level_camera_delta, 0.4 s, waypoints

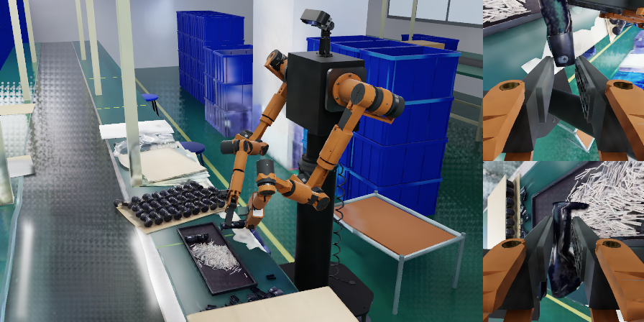R -48 802 1562, -17 62 -76, -22 73 65, 16. L 23 790 1547, -15 68 72, 5 -72 69, 20. Camera 915, 0 34 94, 100 0 0

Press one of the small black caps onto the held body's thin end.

R500500500500500500484 L503509506499499500480
